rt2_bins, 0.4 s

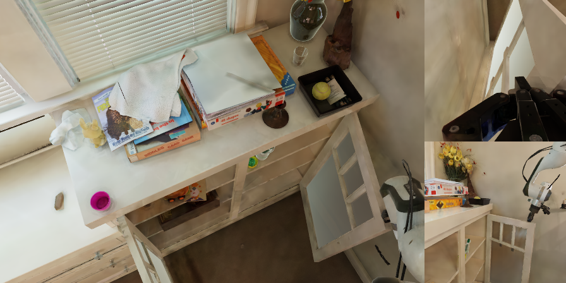R 480 -392 -127, 31 -8 -95, -16 98 -13, 0. Camera 353 269 979, 44 -11 -89, -25 -97 -1

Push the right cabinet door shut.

0 151 189 128 132 127 140 255
